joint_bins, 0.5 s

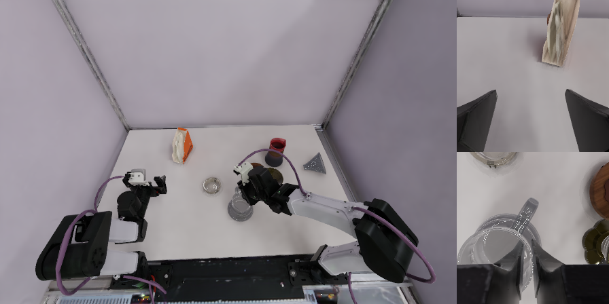R joints 42 81 44 -7 1 2, 268 -64 84, 55 47 -69, 65 -76 -1, 9. L joints 4 81 6 73 6 -1, 341 315 113, 100 -2 -4, -2 -100 3, 86. Camera -118 1 808, 65 0 -76, -2 -100 -1

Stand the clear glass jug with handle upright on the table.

129 127 127 130 130 129 0 128 128 128 128 128 128 255
